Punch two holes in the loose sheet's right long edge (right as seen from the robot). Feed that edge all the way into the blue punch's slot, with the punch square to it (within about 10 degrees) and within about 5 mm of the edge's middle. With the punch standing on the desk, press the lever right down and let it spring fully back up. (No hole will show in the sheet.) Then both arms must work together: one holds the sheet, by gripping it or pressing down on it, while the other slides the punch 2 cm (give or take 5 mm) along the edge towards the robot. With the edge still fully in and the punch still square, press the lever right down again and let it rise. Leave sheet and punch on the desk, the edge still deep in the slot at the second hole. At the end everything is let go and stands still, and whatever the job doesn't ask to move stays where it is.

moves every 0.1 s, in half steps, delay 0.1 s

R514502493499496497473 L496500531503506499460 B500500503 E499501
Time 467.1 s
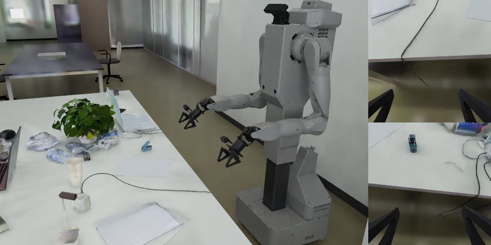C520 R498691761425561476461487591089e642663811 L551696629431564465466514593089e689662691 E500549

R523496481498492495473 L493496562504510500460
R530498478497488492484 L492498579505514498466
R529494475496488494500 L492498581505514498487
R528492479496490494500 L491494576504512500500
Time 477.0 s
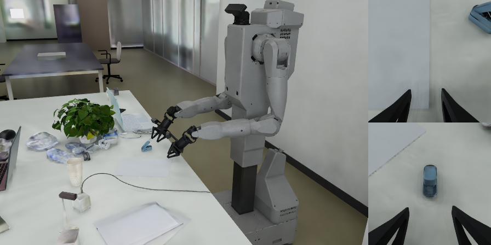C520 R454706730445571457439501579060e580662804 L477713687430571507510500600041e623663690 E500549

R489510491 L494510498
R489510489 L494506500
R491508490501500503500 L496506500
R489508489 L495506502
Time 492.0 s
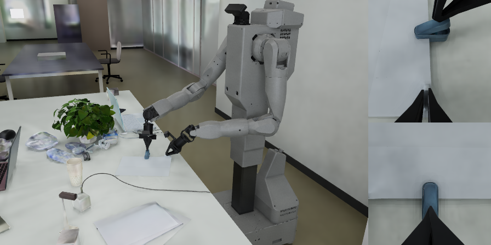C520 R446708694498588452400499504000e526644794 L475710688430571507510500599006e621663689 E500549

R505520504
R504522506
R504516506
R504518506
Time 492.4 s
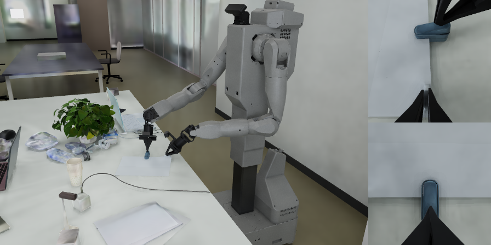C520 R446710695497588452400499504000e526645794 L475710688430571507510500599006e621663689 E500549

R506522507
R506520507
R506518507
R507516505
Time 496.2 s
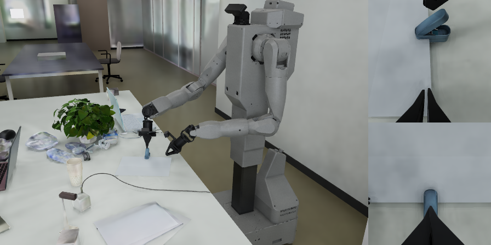C520 R446699689498587451400500503008e524643793 L475710688430571507510500599017e621663689 E500549

R492506520463504500540 L500500500500500500524
R505526530468502498537 L500498500500500500505
R512538518477500497523
R510546506486502497511
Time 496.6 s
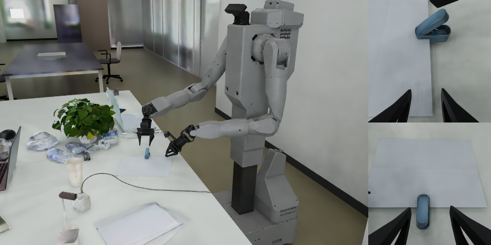C520 R444700693497572431400499504064e530647796 L475710687430571507510500599040e621663690 E500549

R509560504 L500506500
R513558499501498498500 L500508500
R510544502 L500506500
R503536503 L500508500
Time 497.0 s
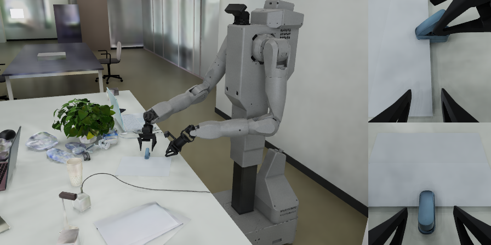C520 R446709693498571430400501503065e532648795 L475711687430571507510500599040e621663690 E500549

R496534505 L500508500
R494532504 L500510500
R500526506 L500508500
R504520506 L498506499
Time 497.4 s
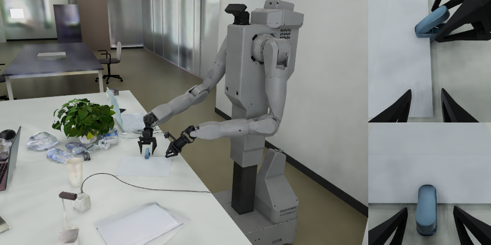C520 R445713694498571430400501503065e532648794 L475712687430571507510500599040e621663690 E500549

R509520506 L498506499
R509522506 L497504501
R508518512 L499504502
R508514516502502501500 L497504501
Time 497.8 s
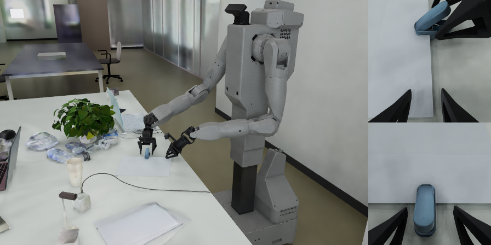C520 R445713694497571429400500503065e532648794 L475713687430571507510500599041e621663690 E500549

R509512515 L497504501
R507510509
R502508505
R501504503
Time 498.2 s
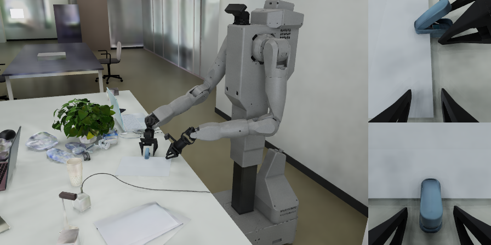C520 R447715695497571430400500504065e533649795 L475714687430571507510500599040e621663690 E500549

R501504503
R501504503
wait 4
R502502501500500500460 L500502506500500500460
R500500500500500500460 L502504512502500501460
R500500500500500500460 L502504512502500501474
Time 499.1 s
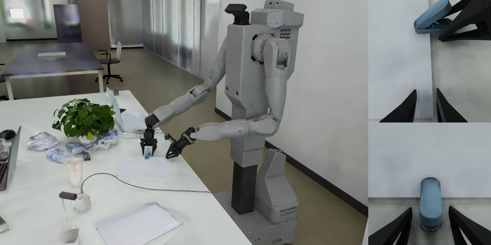C520 R447715695497571430400499504030e533649795 L475714688430571507510500599009e621663690 E500549

R500500500500500500469 L500502506500500500491
R500498500500500500472 L503502503501500498491
R500498500500500500473 L501502503501500498491
R500500500500500500473
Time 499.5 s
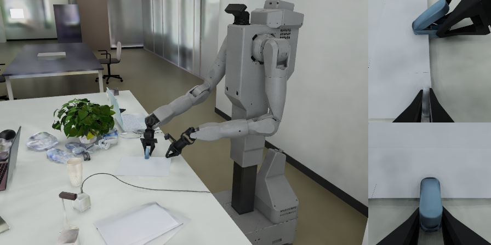C520 R447715695497571430400499504028e533649796 L475714688430571507510500599009e621663690 E500549

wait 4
L502494501
L502488501
L503488499
L501490498
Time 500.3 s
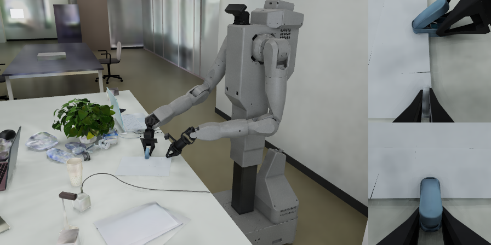C520 R447715695497571430400499504028e533649796 L475713688430571507510500600009e621663690 E500549

L502496496
L503500497
hold
hold
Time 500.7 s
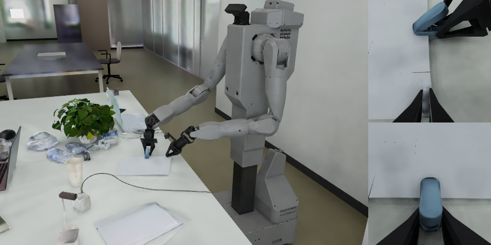C520 R447715695497571430400499504028e533649796 L475713688430571507510500600009e621663690 E500549

hold
hold
hold
hold
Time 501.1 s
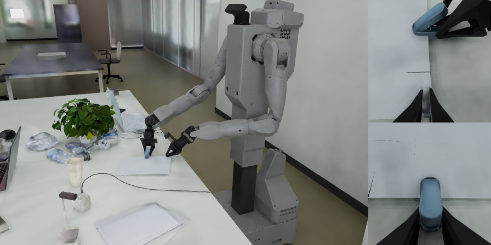C520 R447715695497571430400499504028e533649796 L475713688430571507510500600009e621663690 E500549

hold
hold
hold
L499506502
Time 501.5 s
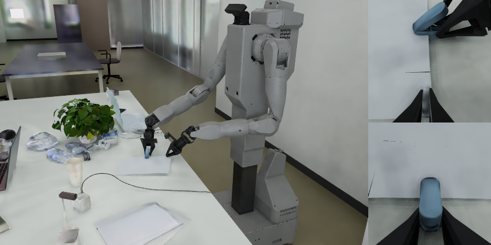C520 R447715695497571430400499504028e533649796 L475713688430571507510500600009e621663690 E500549

L497512501
R505496498500494500490 L496510500
R512496498500490500490 L496508500
R516500502500494500490 L495502502
R520506504 L495498502
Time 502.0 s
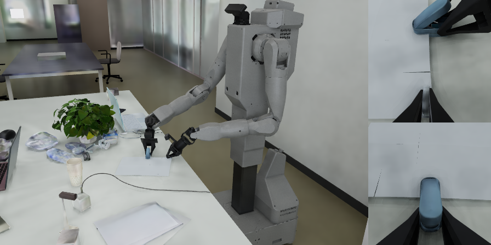C520 R448715696499571430400499501028e533649796 L476715688430572507510500600009e621663690 E500549

R515502500 L496498500
R517504500 L496498500
R515500500 L495498502
R513500499 L497498501
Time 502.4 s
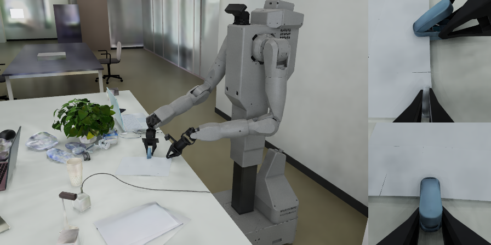C520 R451715696499571430400499501028e535650798 L475715688430571507510500600009e621663690 E500549

R507498494500502500490 L497496501
R504494491498504499490
R504494491
R505498493
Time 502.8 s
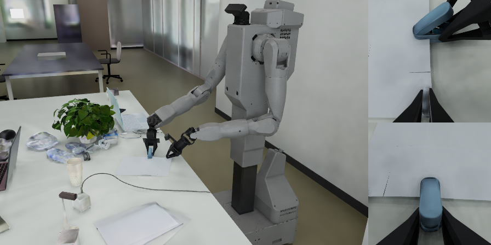C520 R451715696498572430400499502028e535650798 L475715688430571507510500600009e621663690 E500549

R504498495
R504498495
R502498494
R502498494
R503498497
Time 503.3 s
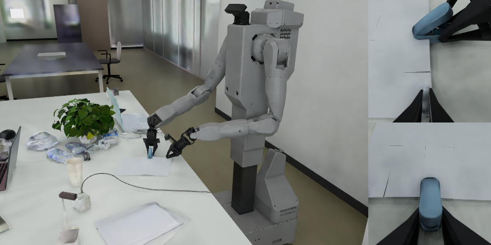C520 R451715695498572430400499502028e536650798 L475715688430571507510500600009e621663690 E500549

hold
hold
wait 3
R500500500500500500523
R500500500500500500523
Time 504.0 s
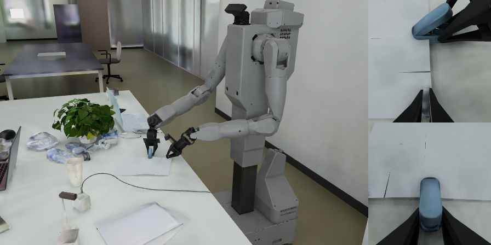C520 R451715695498572430400499503037e536650798 L475715688430571507510500600009e621663690 E500549

R500500500500500500521
hold
hold
hold
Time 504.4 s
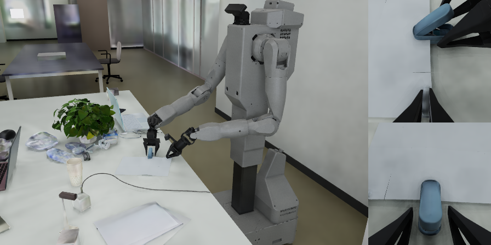C520 R451715695498571430400499502049e536650798 L475715688430571507510499599009e621663690 E500549

hold
R498484504
R498466506501500498500
R495450496511498500500
R486446492520498504500
R483440482526498504500
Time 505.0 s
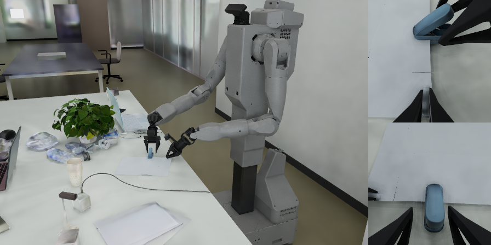C520 R453710696500577436400501502049e534649799 L475715688430571507510499599009e621663690 E500549

R476426473526500504500
R476428473529502503500
R479434476529502503500
R485468490516502502500
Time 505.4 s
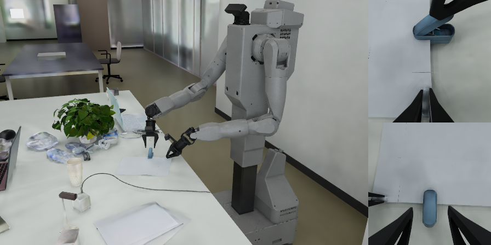C520 R450697691499589453400500502049e526644796 L475715688430571507510499599009e621663690 E500549

R489494500
R497516512
R506528517
R502524516
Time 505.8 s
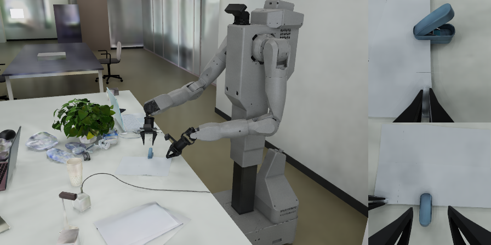C520 R450697690499588453400500502049e524643795 L475715688430571507510499600009e621663690 E500549

R497518512
R497518514
R498520514e515510500
R499518513e516510498
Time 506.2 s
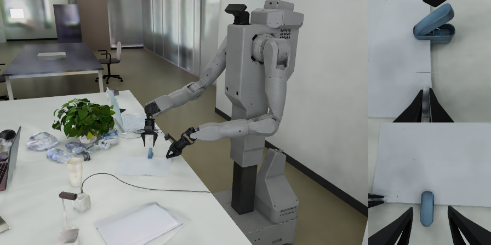C520 R450699691498588453400499502049e525644795 L475715688430571507510499600009e621663690 E500549

R501514509
R503508503
R500502500
hold
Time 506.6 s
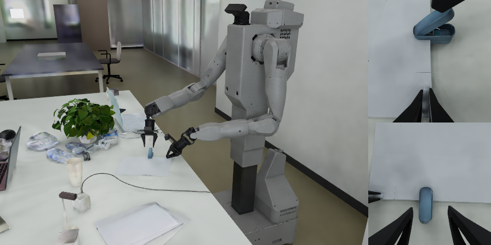C520 R449700693498589454400499503049e526645795 L475715688430571507510499600009e621663690 E500549

hold
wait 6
R502504501498502499460
R504506502498502499460
R507510503500502500464
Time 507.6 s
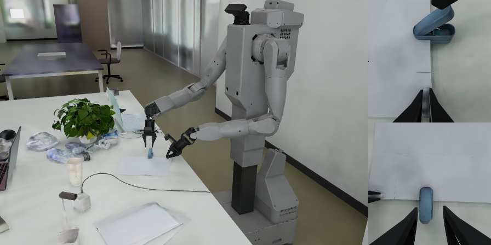C520 R450701693498589454400499503015e527645795 L475715688430571507510499600009e621663690 E500549

R507510503500502500485
R506508502
R506506502
R506506502
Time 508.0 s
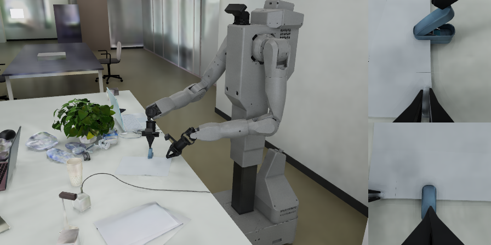C520 R451703694498589454400500504000e528646796 L475715688430571507510499600009e621663690 E500549

R505508504500502500500
R507512505
R506516507e516510498
R505520509e517510496
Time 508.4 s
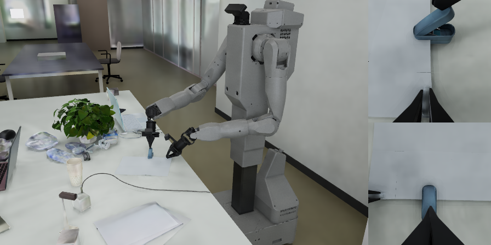C520 R451704694498588453400500505000e529646795 L475715688430571507510499600009e621663690 E500549

R510524508
R508522507
R504518510
R505514509
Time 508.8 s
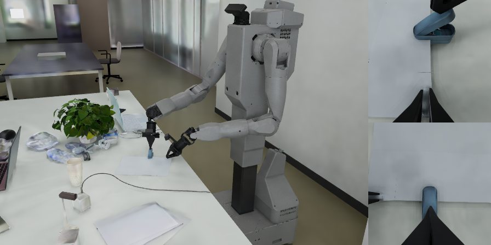C520 R451705693497588452400499504000e530647795 L475715688430571507510499600009e621663690 E500549

R505514509
R505512509
R503512508
R504510506
R502506505
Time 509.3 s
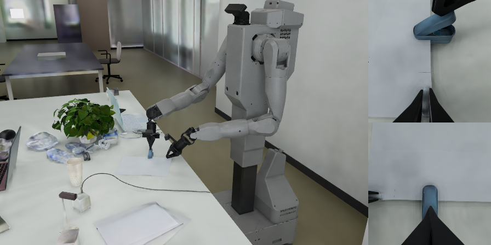C520 R451706694497588453400499505000e531647795 L475715688430571507510499600009e621663690 E500549

R503504503
R503504503
hold
hold
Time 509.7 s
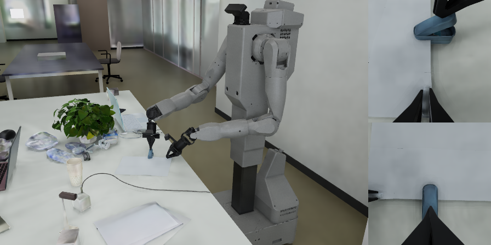C520 R451706694497588453400500505000e531648795 L475715688430571507510499600009e621663690 E500549

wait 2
R502506501
R501512503
R502518505
R504520506
R505520504
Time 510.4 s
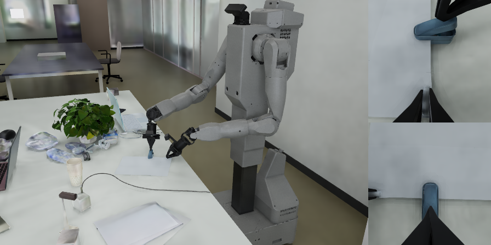C520 R452708695497588453400500505000e531648795 L475715688430571507510499600009e621663690 E500549

R505520504
R505516504
R506518502
R507522503
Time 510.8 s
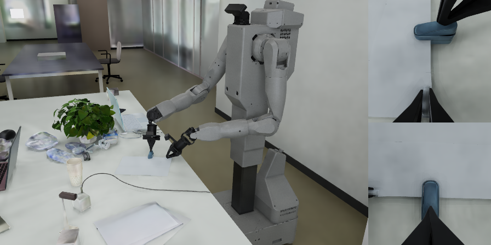C520 R452710696497588453400499504000e532648795 L475715688430571507510499600009e621663690 E500549

R507520503
R506516502
R505516504
R505516504
R505516504
R505516504
R505516504
R505516504
R505516504
R505516504
R505514504
R505516504
R505516504
R505516504
R502508505
R501500507503502497500
R502490496
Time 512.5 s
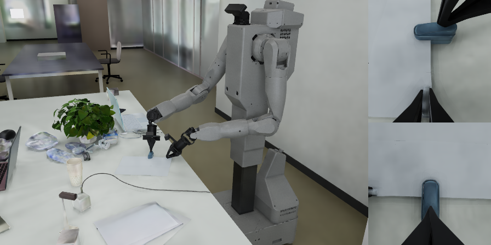C520 R452710696498588453400500505000e532648795 L475715688430571507510499600009e621663690 E500549

R501482487
R498476478
R498472473
R496470468
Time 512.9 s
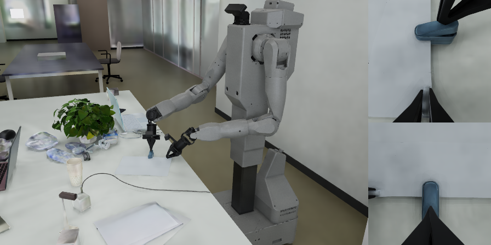C520 R452708695499589455400502506000e531647794 L475715688430571507510499600009e621663690 E500549

R497468466
R493456475
R491448490
R489456495
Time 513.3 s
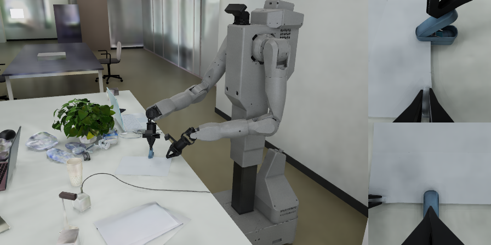C520 R453705692501590456400503506000e530647793 L475715688430571507510499600009e621663690 E500549

R481464494497500507500e499498497
R485472489496500505500e501500492
R492472484494500504500
R498476480495498502500
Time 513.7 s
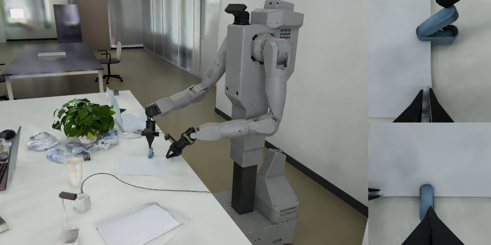C520 R451703695498590457400501507000e530647794 L475715688430571507510499600009e621663690 E500549

R497476481
R493480486
R494488493
R495492496
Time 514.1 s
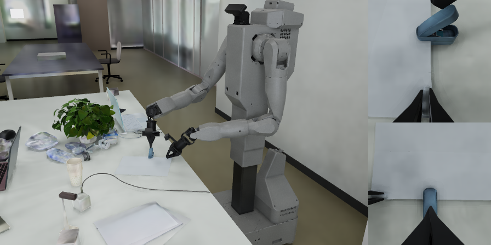C520 R452702693498590456400501506000e530647793 L475715688430571507510499600009e621663690 E500549

R497494497
R496496498
hold
hold
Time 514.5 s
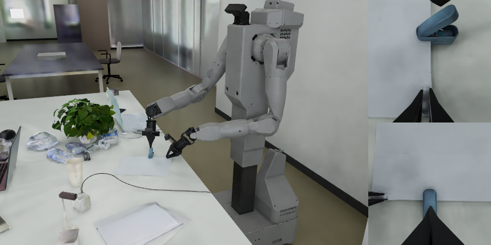C520 R451702693498590456400501506000e530647793 L475715688430571507510499600009e621663690 E500549

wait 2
L500500504
L503498508
L504498510
L504496510
L502498505
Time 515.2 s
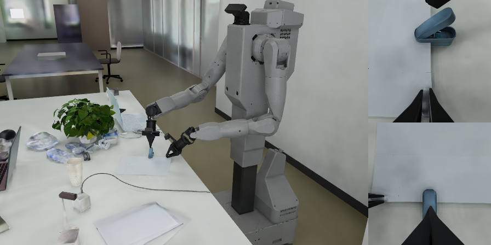C520 R451702693498590456400501506000e530647793 L475714689430571508510499599009e621663691 E500549

L503502503
L503504503
L504502502
L503502503
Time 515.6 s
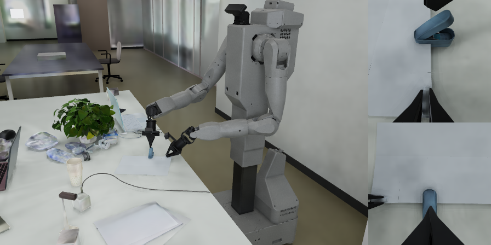C520 R451702693498590456400501506000e530647793 L475714690430571508510499599009e621663691 E500549

L504502502
hold
hold
hold
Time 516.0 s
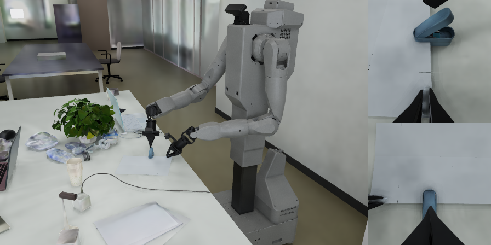C520 R452701693498589455400501506004e530647794 L475714690430571508510499599012e622663691 E500549

hold
R508494512501500498540 L500500500500500500534
R515486526499500497540 L500500500500500500534
R514482529496500498540 L504492495500500500527
R505488535496500500531 L506486490498500499507
R505496535491500501518 L509476489
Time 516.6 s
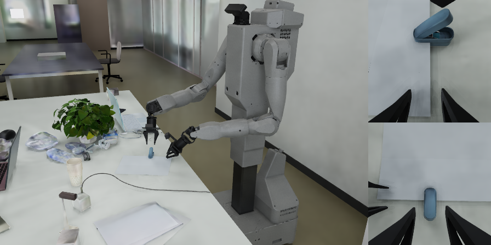C520 R452696696498588452400501505055e531648799 L476712690430571508510499599041e623663691 E500549

R506492533486500503507 L513474488
R505496535488502504500 L522470489
R507502531491502501500e534516523 L525472491502500501500
R509504521492500499500e530514512 L525476491
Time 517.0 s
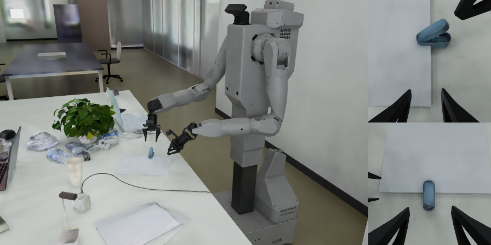C520 R452695702496584445400500506059e535649803 L479706690430571508510500599041e625663690 E500549

R510502513492500499500 L522482489
R510502506493500501500 L516484493
R508502507 L512488496
R504502510497500501500 L512490496
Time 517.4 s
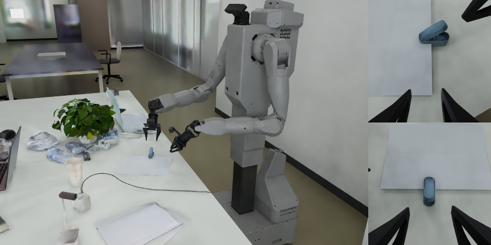C520 R453695704496581442400500506059e538651805 L482703689430571507510500599041e629663690 E500549

R503500510496500500500 L512490496
R503498510 L513490495
R504502510497500501500 L510490496
R503502508 L506494496
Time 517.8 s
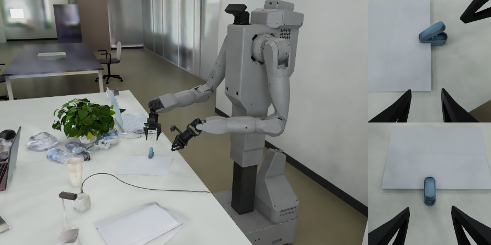C520 R453694705496579439400499506059e539651806 L484701689430571507510500599041e631663690 E500549

R502502505 L504500495
L502502496
L502502496
L502500496
L502500496
L502500496
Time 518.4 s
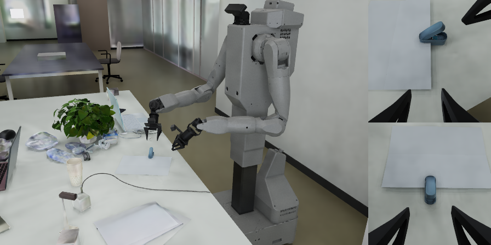C520 R453694705496579439400499506059e540651807 L484701688430571508510500599041e631663689 E500549

hold
hold
hold
hold
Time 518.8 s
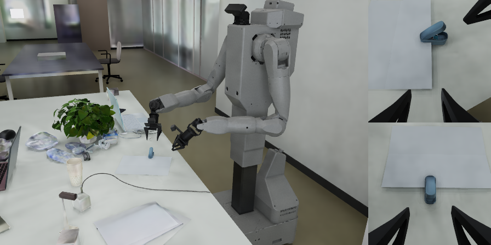C520 R453694705496579439400499506059e540651807 L484701688430571508510500599041e631663689 E500549

hold
hold
hold
hold
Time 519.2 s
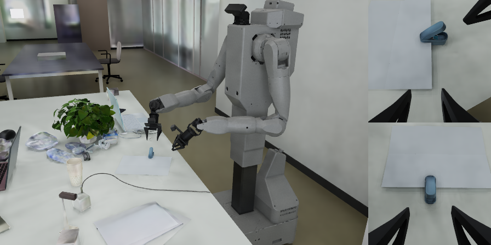C520 R453694705496579439400499506059e540651807 L484700688430571508510499599041e631663689 E500549

hold
hold
hold
hold
